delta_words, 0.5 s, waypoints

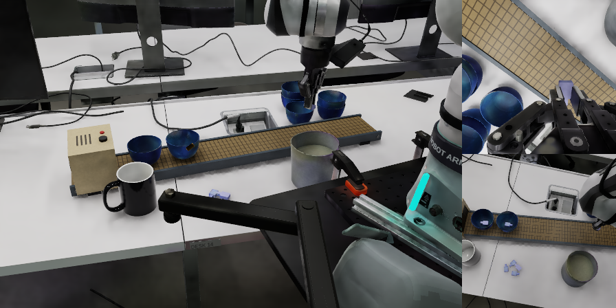R 213 534 1090, -1 100 2, -56 1 -83, 16. Camera 667, 0 54 84, 100 0 0

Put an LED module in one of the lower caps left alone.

R left 1 down 43 away 118 tipnear 1 cw 3 tipright 1 close 16
